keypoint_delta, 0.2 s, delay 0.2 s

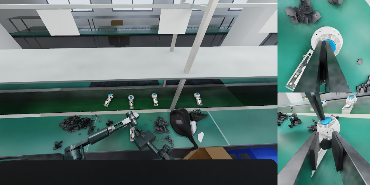R -18 832 331, -59 31 74, 81 19 56, 18. L -69 819 391, -2 97 23, 76 -13 63, 0. Base. Camera 894, 0 72 69, 100 0 0

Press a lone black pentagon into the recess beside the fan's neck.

R499508505504495505494493499 L500501501
